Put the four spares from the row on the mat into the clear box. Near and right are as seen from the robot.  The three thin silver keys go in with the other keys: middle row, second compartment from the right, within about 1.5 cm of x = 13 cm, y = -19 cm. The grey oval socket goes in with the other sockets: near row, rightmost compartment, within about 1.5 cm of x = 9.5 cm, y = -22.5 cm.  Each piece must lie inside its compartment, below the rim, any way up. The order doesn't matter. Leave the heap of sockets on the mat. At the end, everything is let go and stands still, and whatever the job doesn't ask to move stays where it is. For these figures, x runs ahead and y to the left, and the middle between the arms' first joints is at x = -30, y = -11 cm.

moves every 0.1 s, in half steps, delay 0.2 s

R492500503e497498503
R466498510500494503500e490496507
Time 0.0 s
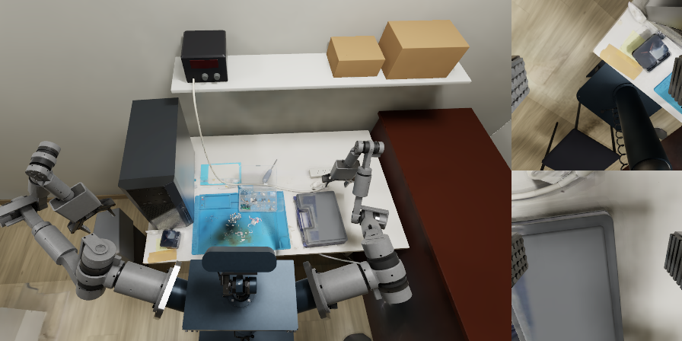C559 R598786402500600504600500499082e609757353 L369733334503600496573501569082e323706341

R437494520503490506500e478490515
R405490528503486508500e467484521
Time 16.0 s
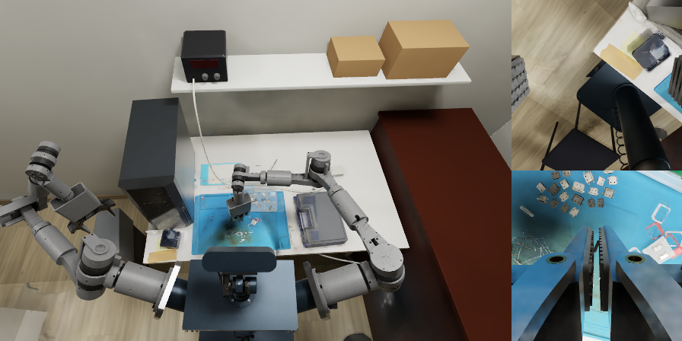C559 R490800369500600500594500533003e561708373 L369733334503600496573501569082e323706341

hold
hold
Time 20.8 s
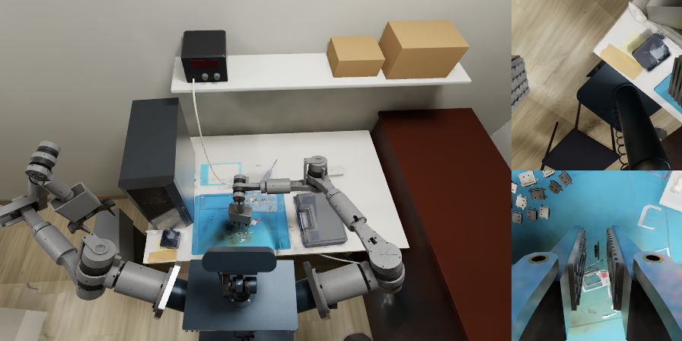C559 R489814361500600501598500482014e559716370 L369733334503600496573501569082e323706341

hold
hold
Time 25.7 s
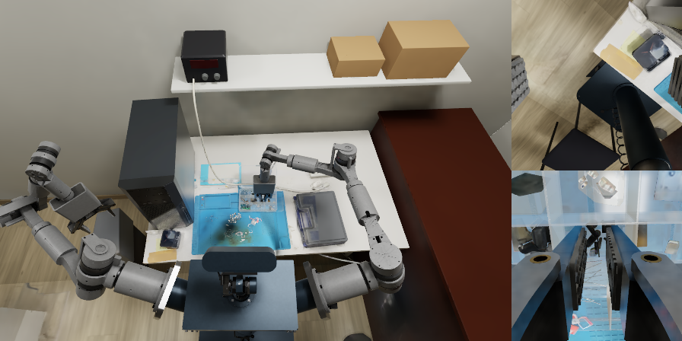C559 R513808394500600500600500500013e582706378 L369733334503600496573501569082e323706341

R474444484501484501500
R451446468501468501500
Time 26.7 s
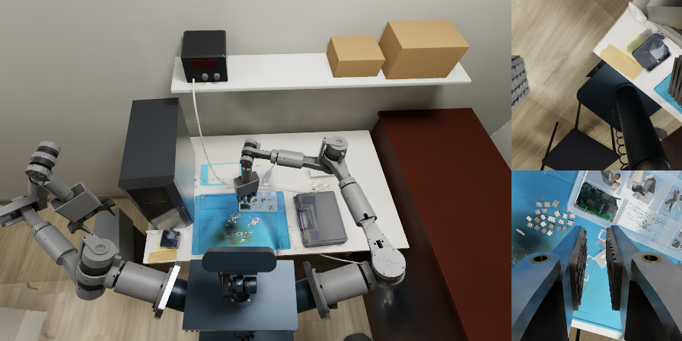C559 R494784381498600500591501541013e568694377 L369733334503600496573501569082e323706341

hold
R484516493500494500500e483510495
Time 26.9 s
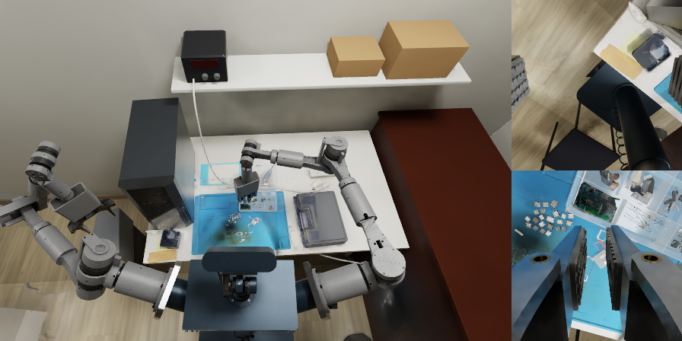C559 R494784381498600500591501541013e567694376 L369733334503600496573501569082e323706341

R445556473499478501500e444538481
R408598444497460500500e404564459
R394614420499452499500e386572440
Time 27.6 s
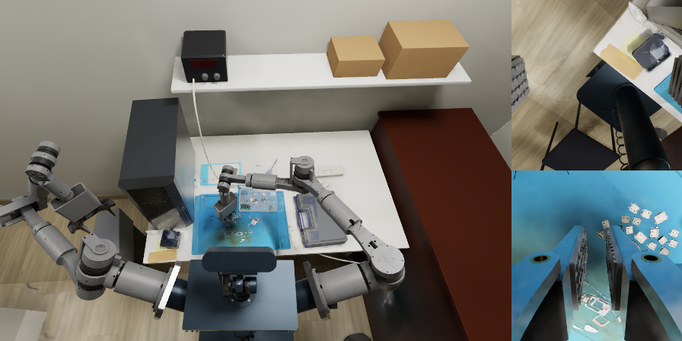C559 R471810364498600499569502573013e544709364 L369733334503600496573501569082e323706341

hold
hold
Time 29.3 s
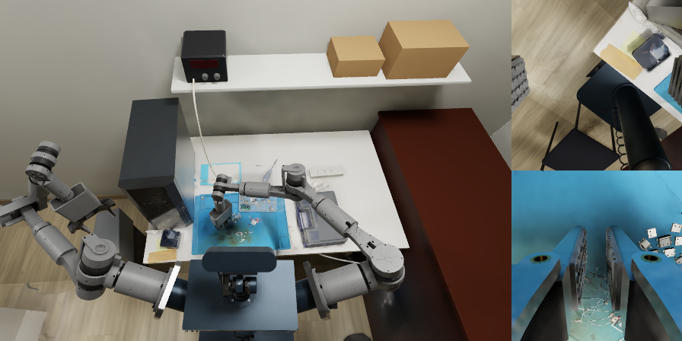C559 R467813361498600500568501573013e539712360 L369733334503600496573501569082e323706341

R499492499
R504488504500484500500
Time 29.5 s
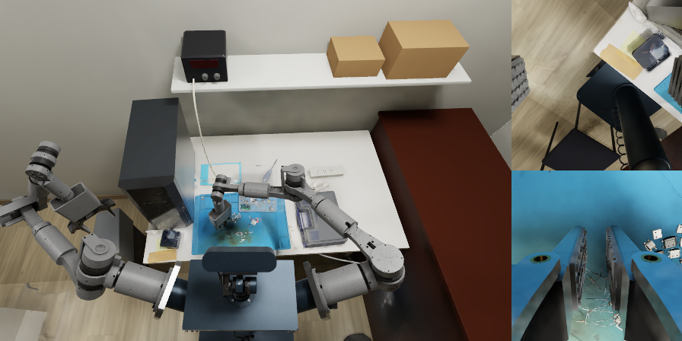C559 R467813361498600500568501573013e539712360 L369733334503600496573501569082e323706341

R510482510501468499500
R510484512500466497500
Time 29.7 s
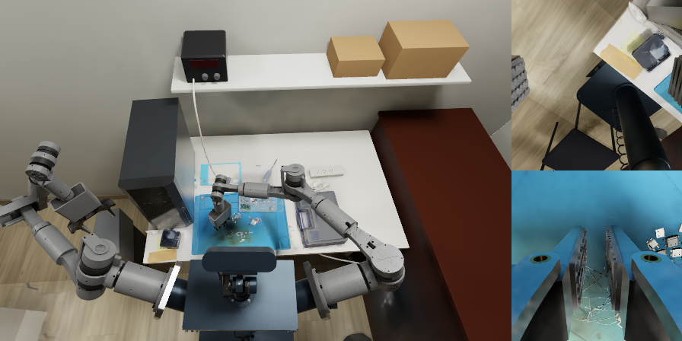C559 R467812361498600500564501577013e539712360 L369733334503600496573501569082e323706341

R507488510500466497500
R504494504500482500500
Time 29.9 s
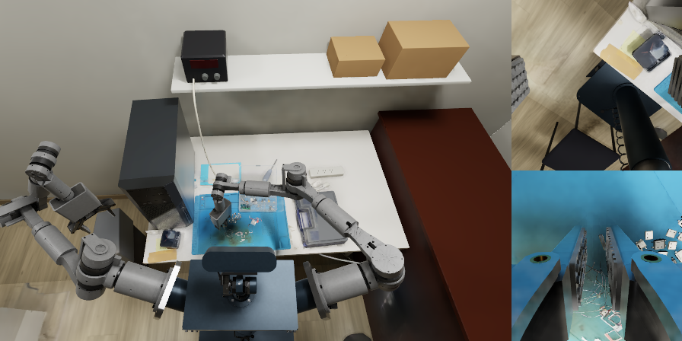C559 R468810362499600500552501585013e539710361 L369733334503600496573501569082e323706341

hold
hold
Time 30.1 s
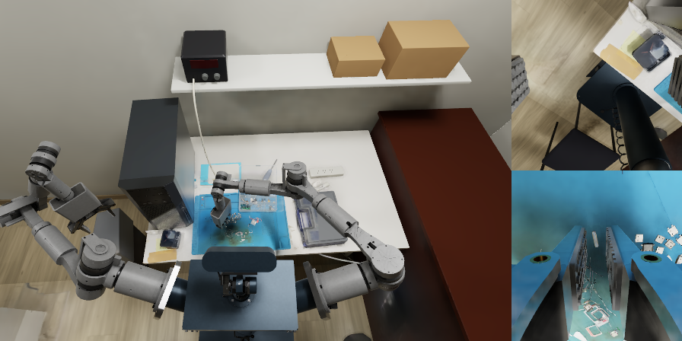C559 R469809362500600500545500589013e540710361 L369733334503600496573501569082e323706341

hold
hold
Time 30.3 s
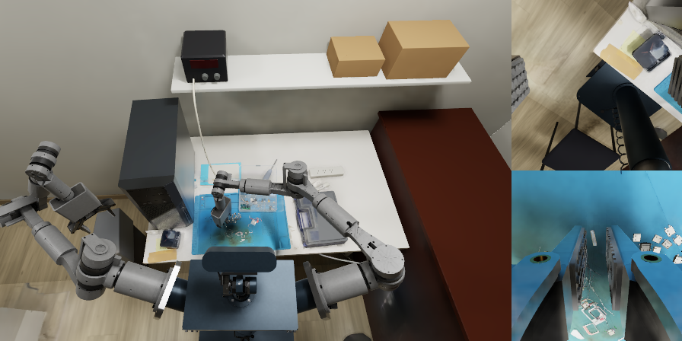C559 R469809363500600500545500589013e540710361 L369733334503600496573501569082e323706341

R497510500500494500500e496506496
R496528499500482500500e491516489
R497532497500480500500e491520489
R500516497500492500500e497510494
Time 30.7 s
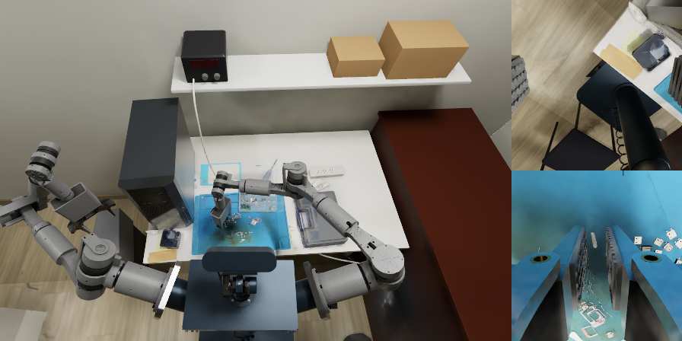C559 R468812362499600500540501592013e539711360 L369733334503600496573501569082e323706341

R500504497
hold
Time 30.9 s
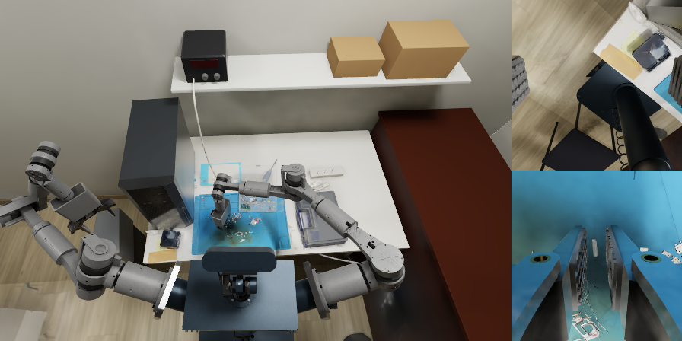C559 R468814362500600500536500593013e539712360 L369733334503600496573501569082e323706341

hold
hold
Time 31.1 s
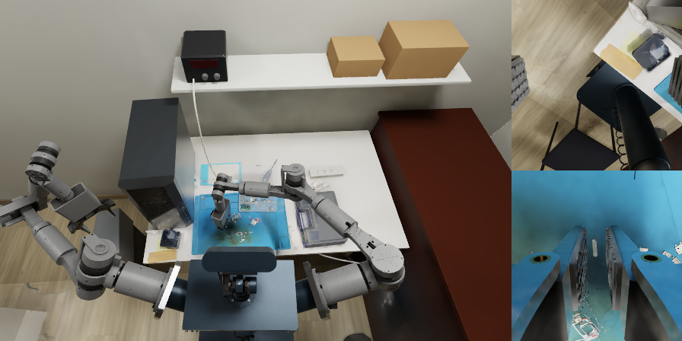C559 R468814362500600500536500593013e539712360 L369733334503600496573501569082e323706341

R500502500500500500495
R500502500500500500495
R499500499500500500495
R504502501501498499496
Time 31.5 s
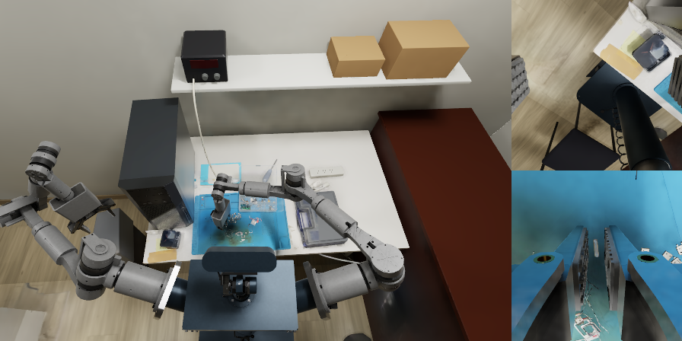C559 R468814362499600500536501593004e539712360 L369733334503600496573501569082e323706341

hold
hold
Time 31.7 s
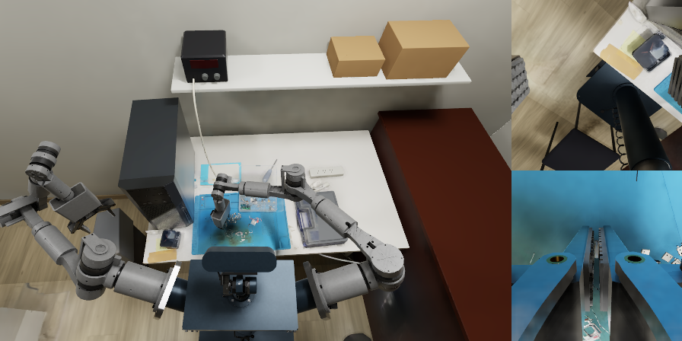C559 R468814362499600500536500593001e539712360 L369733334503600496573501569082e323706341

hold
hold
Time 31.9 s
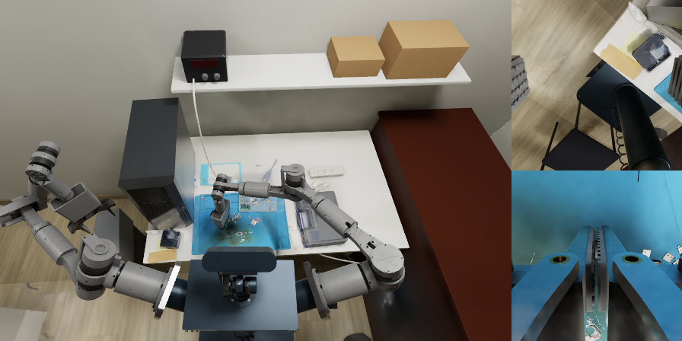C559 R468814362499600500536500593001e539712360 L369733334503600496573501569082e323706341

R500498500500500500508
hold
R500486500
R500472500
R506456505500516500500
R513446512500532500500
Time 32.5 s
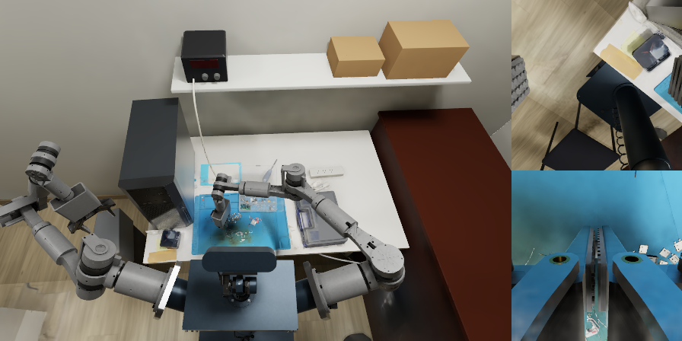C559 R469811362500600500535500594001e539711361 L369733334503600496573501569082e323706341

R531446526500536500500
R546448535500536500500
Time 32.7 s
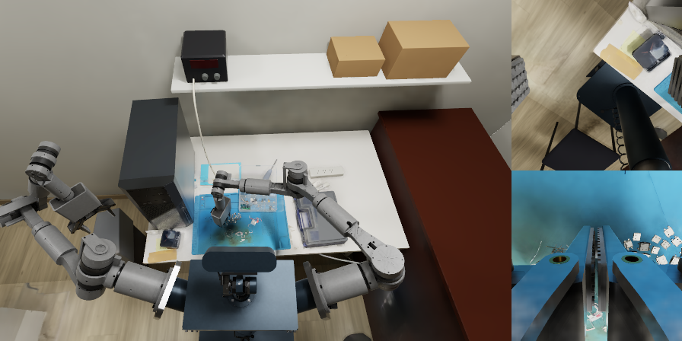C559 R470805363500600500547500588001e542708363 L369733334503600496573501569082e323706341

R529470525501518501500
R507492510
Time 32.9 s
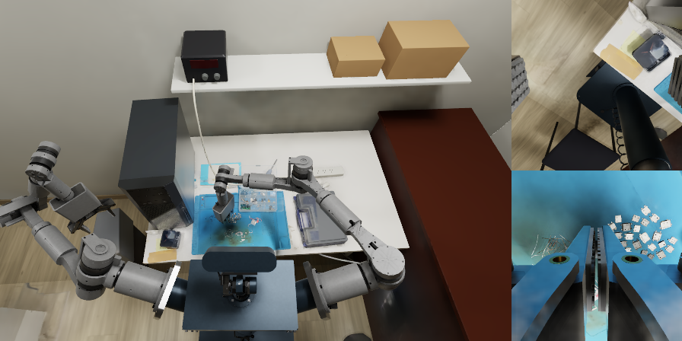C559 R475800366500600500559500581001e546705366 L369733334503600496573501569082e323706341

hold
hold
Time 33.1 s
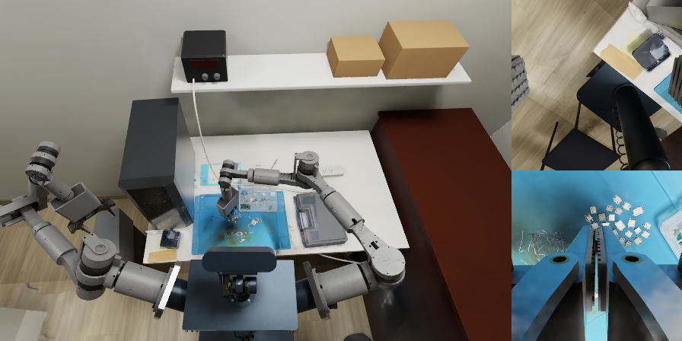C559 R476798368500600500560500580001e548704367 L369733334503600496573501569082e323706341

R503500506500504500500e503500503
R518500519500516500500e517500511
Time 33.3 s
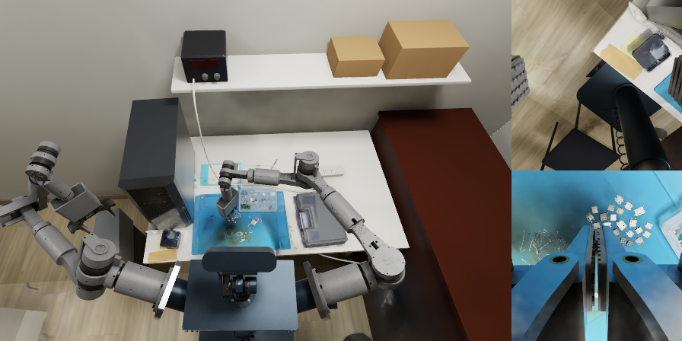C559 R476798368500600500560500580001e548704368 L369733334503600496573501569082e323706341

R538500536500530500500e539498520
R555502552500542500500e556496528
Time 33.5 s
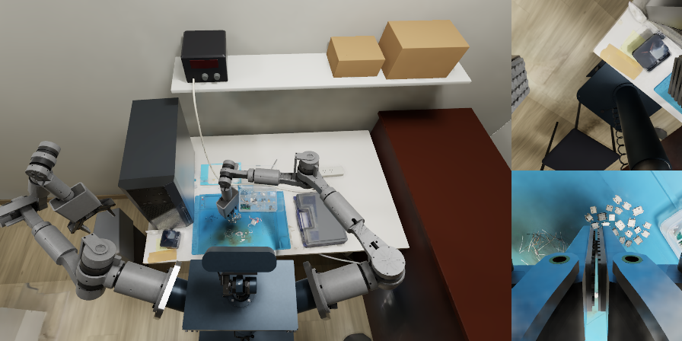C559 R477798369499600500564500577001e550703369 L369733334503600496573501569082e323706341

R570502563500550500500e569496532
R581502565500556500500e580494531
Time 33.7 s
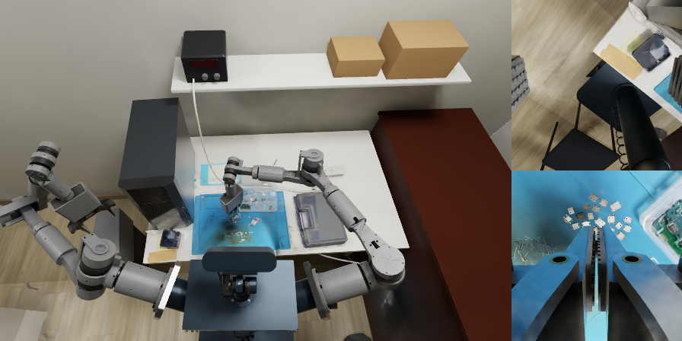C559 R483799375500600500576500565001e555703371 L369733334503600496573501569082e323706341

R588504564500558500500e584494530
R591504558500556500500e584494524
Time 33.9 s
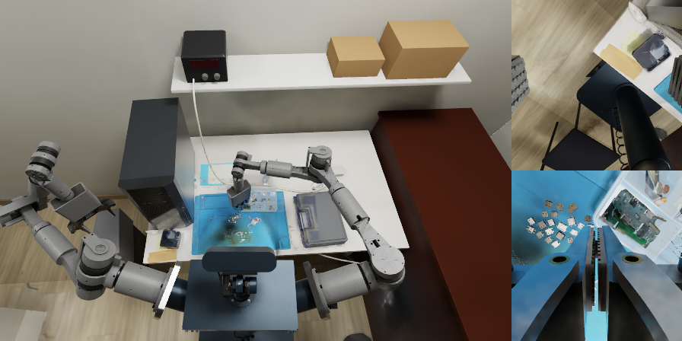C559 R491799382499600500588500547001e563703374 L369733334503600496573501569082e323706341

R587502551500552500500e580492520
R575500540500544500500e567494513
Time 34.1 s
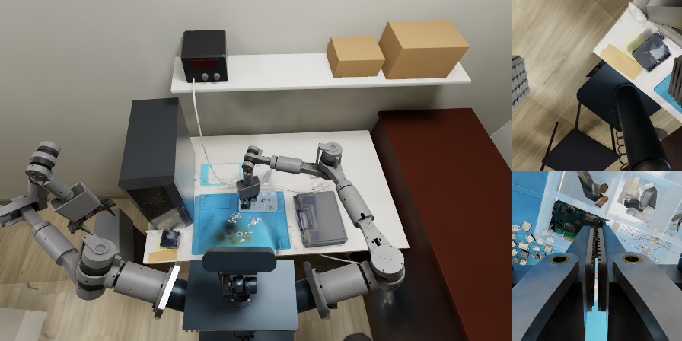C559 R501799388499600500596500526001e572702377 L369733334503600496573501569082e323706341

R559500528500534500500e550496508
R536502514499520499500e530496503
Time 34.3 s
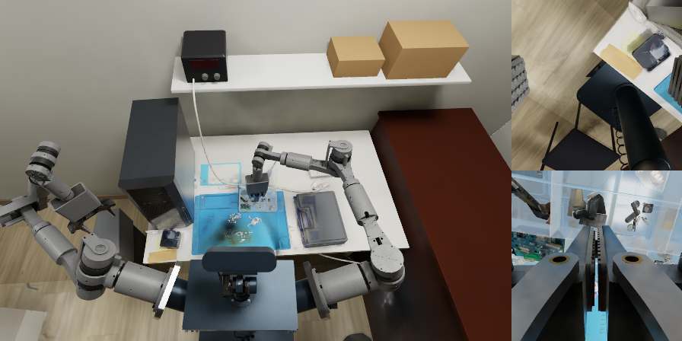C559 R509799392499600501600500509001e579701379 L369733334503600496573501569082e323706341

R514502505500506500500e510498501
hold
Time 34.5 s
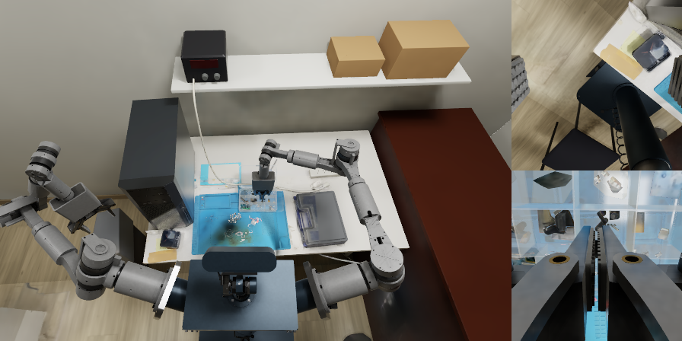C559 R514799394500600500600500501001e583701379 L369733334503600496573501569082e323706341

hold
hold
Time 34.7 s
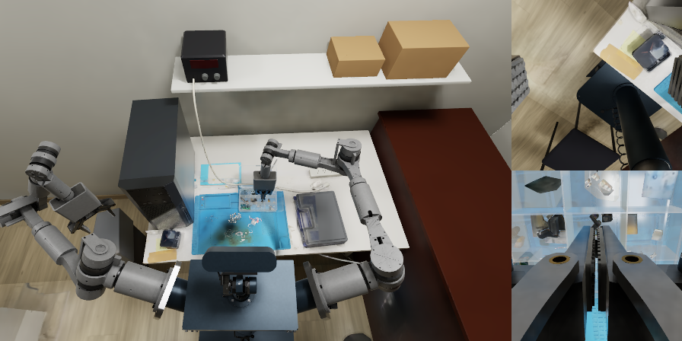C559 R514799394499600500600501501001e583701379 L369733334503600496573501569082e323706341

hold
R499518501e496512499
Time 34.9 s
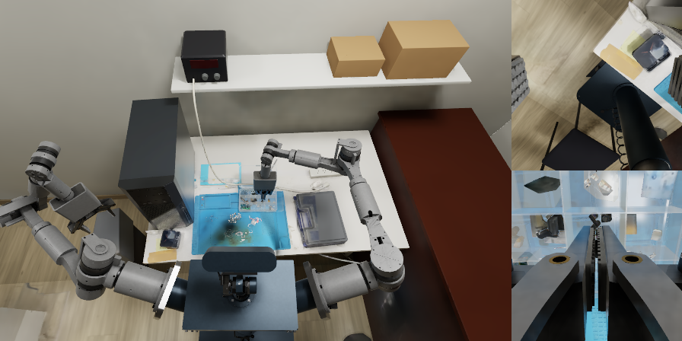C559 R514799394499600500600501500001e583701379 L369733334503600496573501569082e323706341

R499550501e491536495
R501558499e493542493
R501530496e496522496
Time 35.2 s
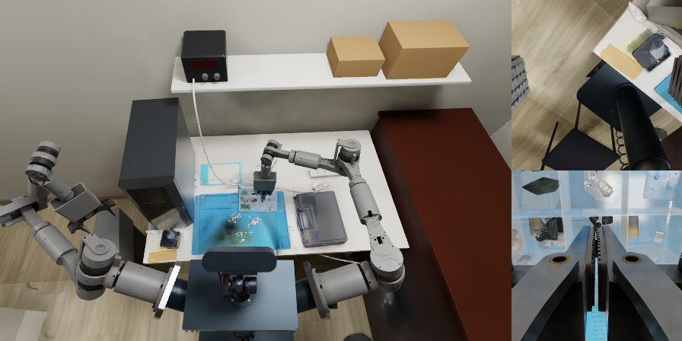C559 R513804395499600501600501500001e583704379 L369733334503600496573501569082e323706341

R501506496
hold
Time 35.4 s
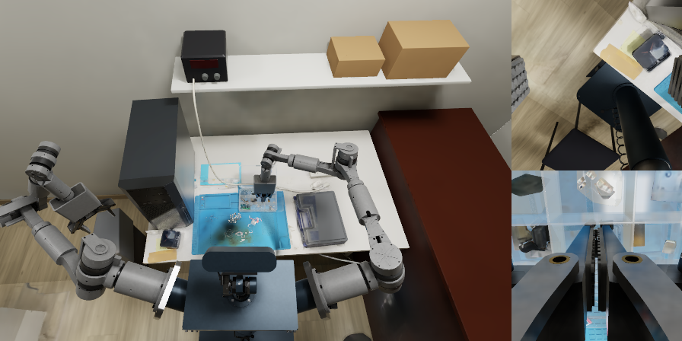C559 R514809394500600500600500500001e583707378 L369733334503600496573501569082e323706341

hold
hold
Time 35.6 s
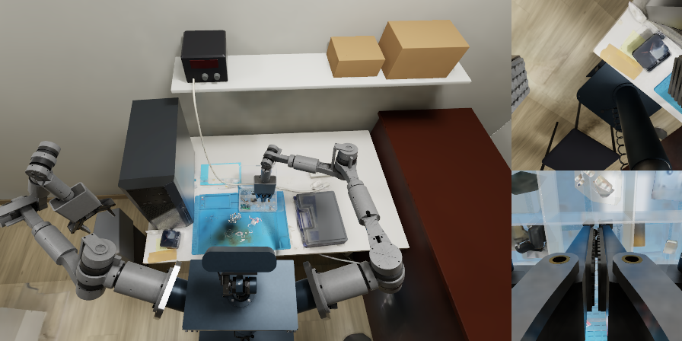C559 R514809394500600500600500500001e583707378 L369733334503600496573501569082e323706341

hold
R500500500500500500515
R500498500500500500515
R500496500499500499511
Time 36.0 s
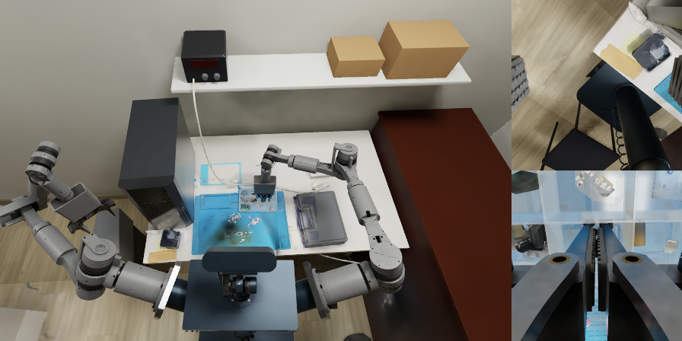C559 R514809394500600500600500500004e583707378 L369733334503600496573501569082e323706341

R499494501
R499470501
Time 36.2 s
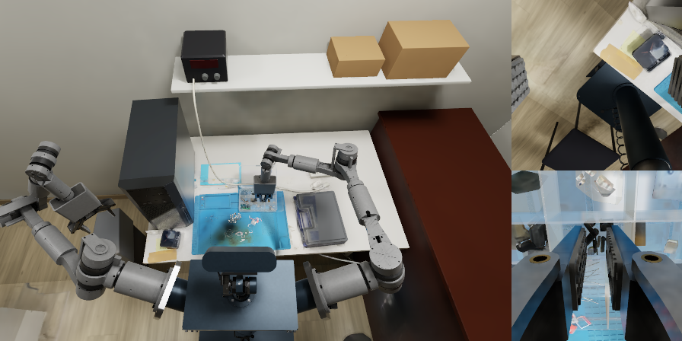C559 R514808394500600500600500500015e583707378 L369733334503600496573501569082e323706341

R500448500
R500446503
